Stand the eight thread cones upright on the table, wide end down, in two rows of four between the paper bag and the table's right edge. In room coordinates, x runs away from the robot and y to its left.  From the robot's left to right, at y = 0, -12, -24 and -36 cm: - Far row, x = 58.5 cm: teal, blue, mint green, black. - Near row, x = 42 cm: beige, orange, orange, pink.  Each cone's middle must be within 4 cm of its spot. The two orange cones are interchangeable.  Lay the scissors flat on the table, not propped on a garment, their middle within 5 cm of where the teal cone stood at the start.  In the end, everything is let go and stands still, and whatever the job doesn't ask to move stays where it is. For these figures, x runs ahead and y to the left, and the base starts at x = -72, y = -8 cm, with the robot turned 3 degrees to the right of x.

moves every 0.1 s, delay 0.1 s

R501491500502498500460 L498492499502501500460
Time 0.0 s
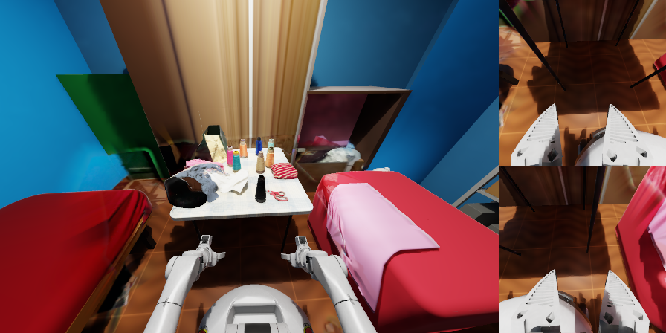C534 R561719345500589546600500502119e554610230 L447717345500588548600500501119e439610228 E500533

R503482500503496500460 L496483498503502499460
R505466498506492500476 L493468496506505499476
R505454497508489501500 L490457494508506499500
R507446496510487501500 L488449491509508500500
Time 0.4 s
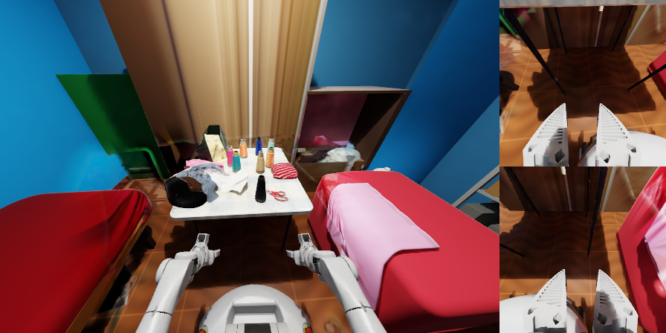C534 R562709346495585552600500509076e559610225 L446707345502584554600499497075e435608222 E500533

R511443496510488501500 L488444492509509499500
R512440498510488501500 L489441492510509499500
R510438499510488501500 L489441493510509499500
R509438501510488502500 L492442492509509498500
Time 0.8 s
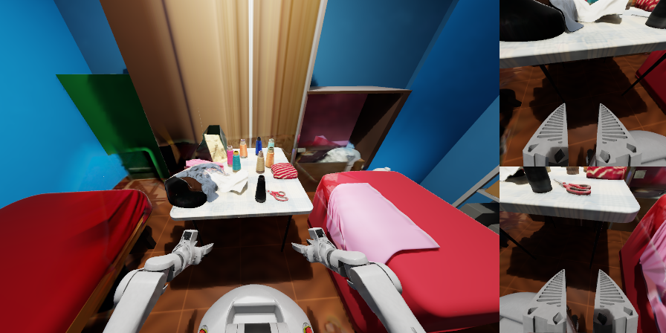C534 R566685347484577562597500525076e573606213 L440684343510576564599500485076e426601208 E500533

R507438501509489503500 L491442493509509498500
R507437502509489503500 L493441494509510498500
R506436503509490503500 L493441494509510498500
R506436504508491503500 L494441494508510497500
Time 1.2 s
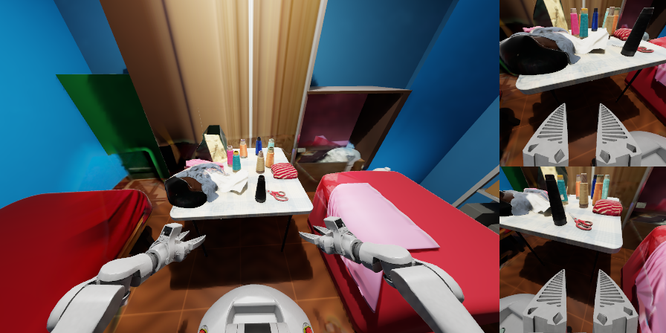C534 R570659348471567568592500539076e585602209 L436660342520567572596500474076e418592197 E500533

R505436505508491503500 L494441495507510497500
R505436506507492503500 L495440496507510497500
R506435508507493503500 L495440497508510497500
R506433511507495503500 L495440498507510497500
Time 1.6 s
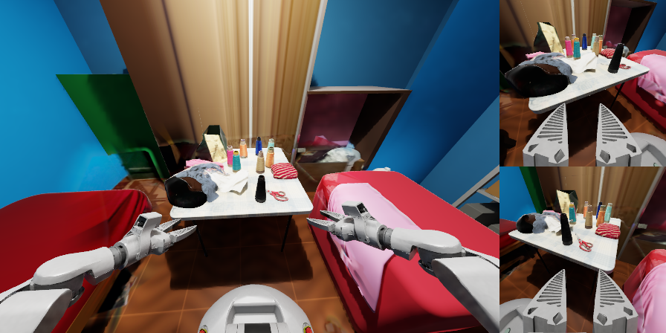C534 R573634351460558571587500549076e594599211 L432636340532558575592500461076e412584192 E500533

R506433512506496503500 L495440498507509497500
R505436513505496503500 L496443499506509497500
R505438514505497503500 L496447500505509497500
R504452511504499502500 L496461501503506498500
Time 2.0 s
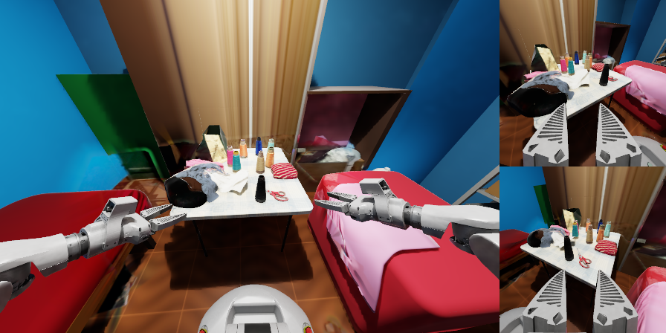C534 R576609355454551573585500553076e601599221 L429612339544549575587500450076e408580192 E500533

R503466508503499501500 L497473501502504498500
R500482504 L500487500501503499500
R500493502 L500496500
hold
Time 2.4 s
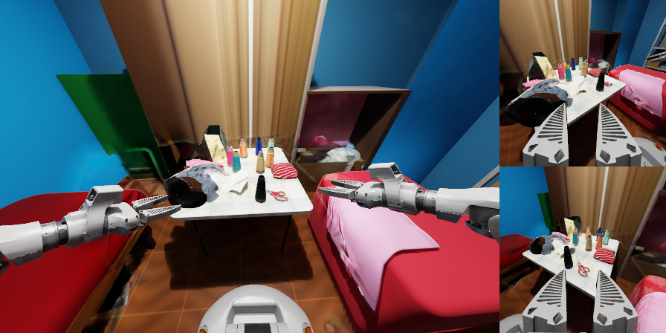C534 R577598358452548574584500554076e605599229 L428603339548547574584500446076e404579195 E500533

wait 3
B505500501
B510500502
B515501502
B519501502
B521501503
B522501503
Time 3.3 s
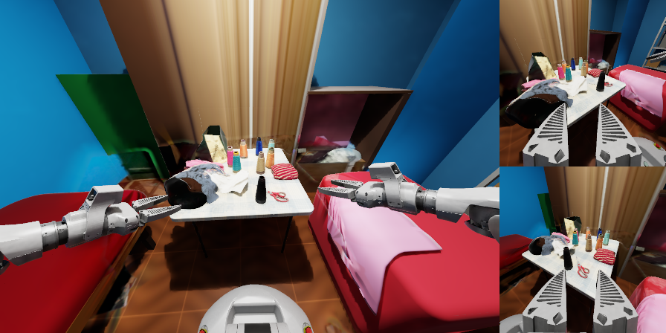C534 R577598358452548574584500555076e605599230 L428603340549546574584500445076e404579195 E500533

B522501504
B522501503
B522502503
B522502503
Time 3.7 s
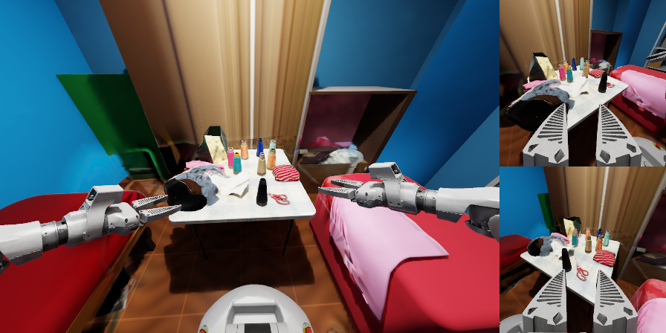C534 R577593356453548575585500553076e602594227 L428598341550546573583500444076e401575197 E500533

B522502503
B523502503
B523502503
B523502503
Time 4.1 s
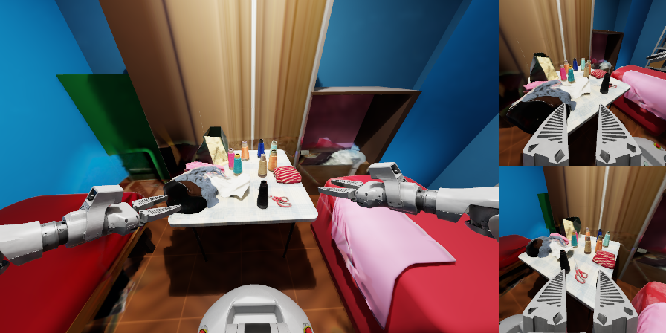C534 R576597358453548574584500554076e603598229 L427602341549546573583500444076e402578197 E500533

B523503503
B522503503
B522503503
B522503503
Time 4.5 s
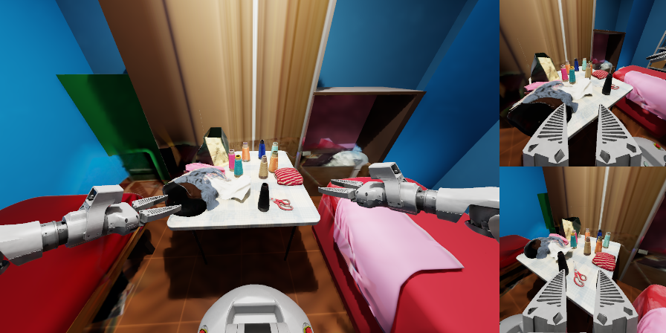C535 R571598358453548574584500554076e597599229 L422603341550546573583500444076e397579197 E500533

B522503503
B523503503
B523503503
B523503503
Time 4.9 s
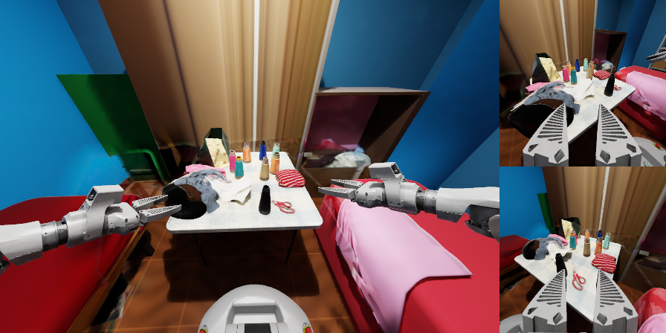C534 R580593358452548574584500554076e607594230 L431598341549546574583500445076e406574196 E500533

B523502503
B522502503
B522502503
B522503504
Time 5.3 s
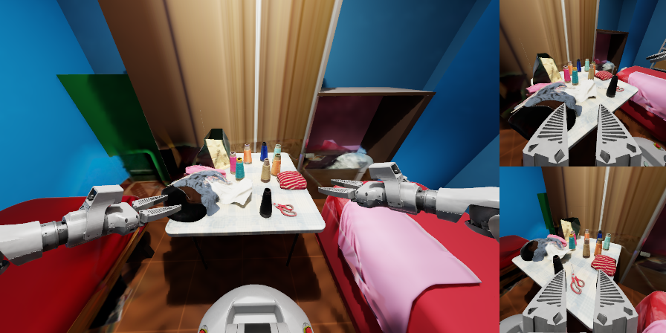C533 R580595362452548574584500555076e608596234 L431600343548546574584500445076e408577198 E500533

B522503503
B523503503
B523503503
B523503503
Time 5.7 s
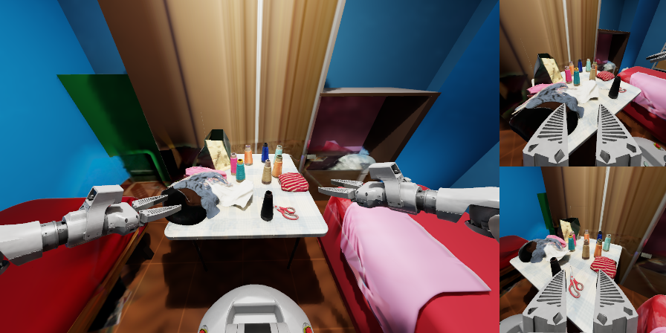C534 R580597355453548575585500553076e605598226 L431602339550546573583500444076e404578195 E500533

B523503503
B522503503
B522502503
B522502503
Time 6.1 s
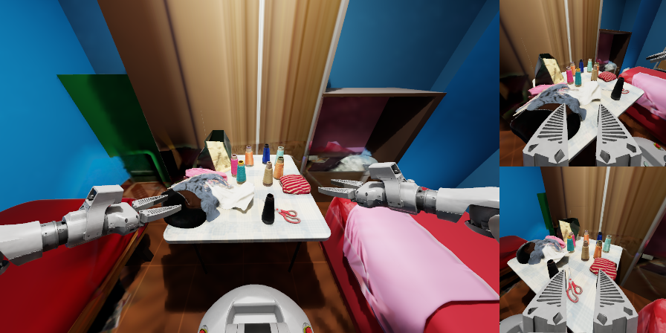C533 R576594360453548574584500554076e602595231 L427599343550546573583500444076e401576199 E500533

B522502503
B523503503
B523503503
B523503503
